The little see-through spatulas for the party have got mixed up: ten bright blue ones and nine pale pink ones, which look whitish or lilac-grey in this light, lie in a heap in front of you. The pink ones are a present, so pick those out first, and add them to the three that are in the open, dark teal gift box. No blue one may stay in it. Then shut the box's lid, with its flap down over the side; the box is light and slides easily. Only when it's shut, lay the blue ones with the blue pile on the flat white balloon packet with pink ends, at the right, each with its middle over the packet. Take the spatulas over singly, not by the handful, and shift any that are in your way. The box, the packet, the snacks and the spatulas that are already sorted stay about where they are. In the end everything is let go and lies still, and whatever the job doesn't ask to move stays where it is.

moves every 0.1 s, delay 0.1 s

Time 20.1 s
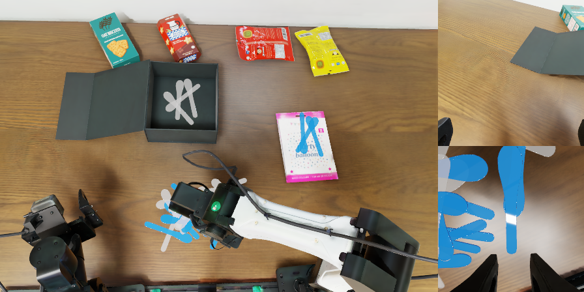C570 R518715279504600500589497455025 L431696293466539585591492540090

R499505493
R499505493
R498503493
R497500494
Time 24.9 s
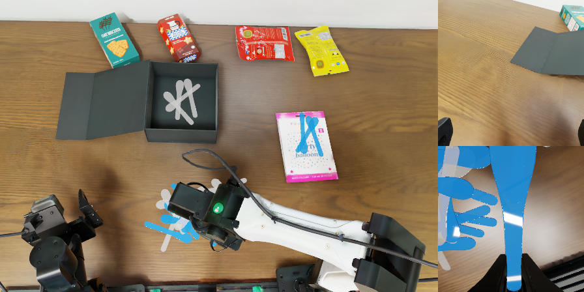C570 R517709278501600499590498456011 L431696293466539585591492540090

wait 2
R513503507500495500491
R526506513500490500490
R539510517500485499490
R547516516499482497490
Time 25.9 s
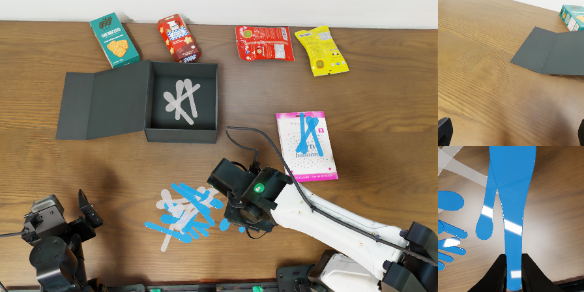C570 R533711287499600500596501473011 L431696293466539585591492540090

R533515507498481497490
R528519504498481497490
R526522503498482498490
R528524502498484497490
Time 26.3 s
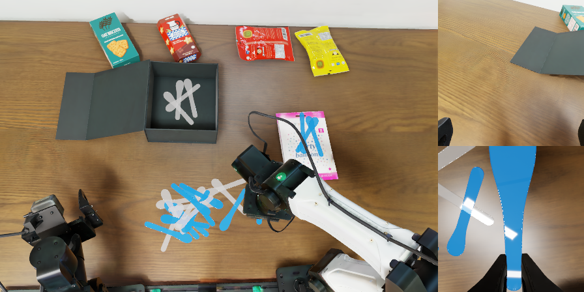C570 R542714292499600501599501489011 L431696293466539585591492540090

R522518499497487497490
R516519496497490497490
R512521496498492498490
R513523494497494497490
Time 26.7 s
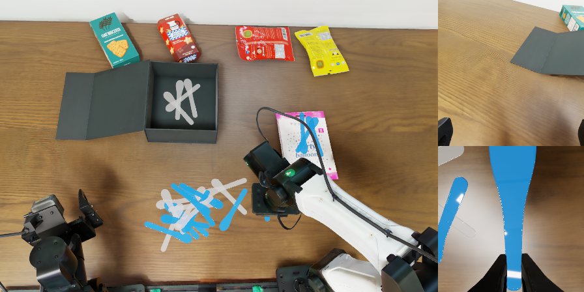C570 R546717294498600502600502500011 L431696293466539585591492540090

R513522492496495496490
R513522492495496496490
R513521492495497496490
R513520491495498496490
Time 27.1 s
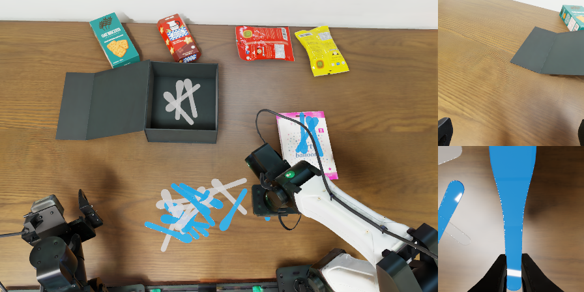C570 R546720295498600503600502504011 L431696293466539585591492540090

R512519491495498496490
R512518491495499497490
R511517491496499497518
R511515490496500497518
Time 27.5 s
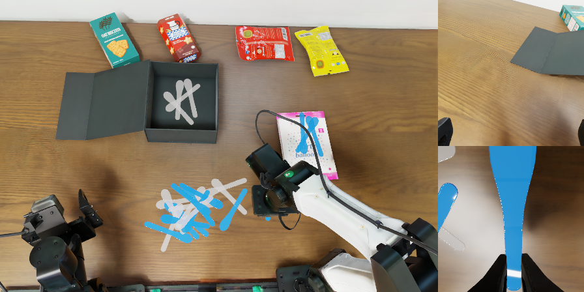C570 R547722295498600502600502506013 L431696293466539585591492540090

R510514489495500497514
R510513490495500497500
R510512490495500497500
R510512490495500497500
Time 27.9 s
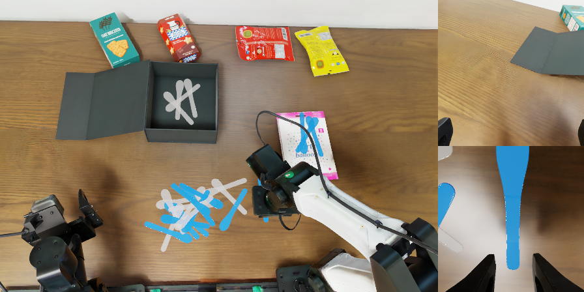C570 R547723295498600502600502506028 L431696293466539585591492540090

R510512490496500497500
R508510492497500497500
R504506496
R502503499
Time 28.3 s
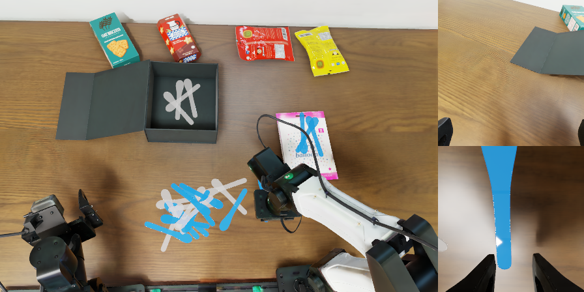C570 R549725292500600499600500506028 L431696293466539585591492540090

hold
hold
hold
hold
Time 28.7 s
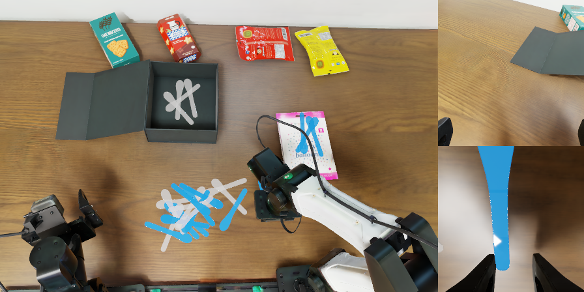C570 R550726292501600499600499506028 L431696293466539585591492540090

hold
R500479500500505500500
R499457500500510500500
R488447508503514503500
R474448519508517505500
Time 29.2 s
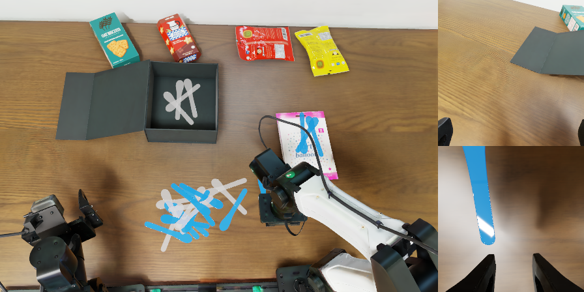C570 R552720289505600493600495502028 L431696293466539585591492540090

R468463513506520504500
R464473508505523503500
R460483506503525503500
R458488504502526502500
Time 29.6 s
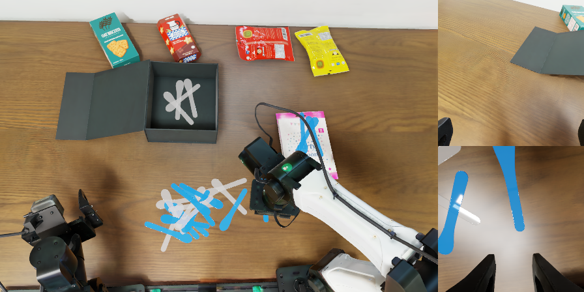C570 R544710292502600498599497485028 L431696293466539585591492540090

R457492504502527502500
R456493504502527502500
R459496504502525502500
R463498504502521503500
